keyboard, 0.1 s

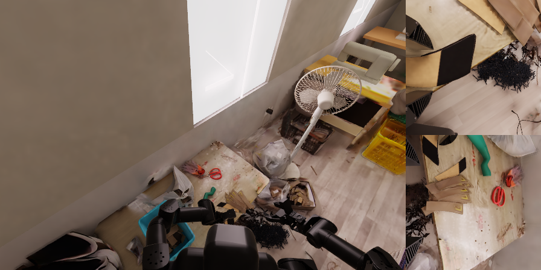R 394 1176 448, -43 67 60, 81 0 59, 88. L 147 1401 420, 38 92 8, 21 0 -98, 57. Camera 1410, 0 75 66, 100 0 0

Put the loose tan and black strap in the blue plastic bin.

R> x1 L> x6
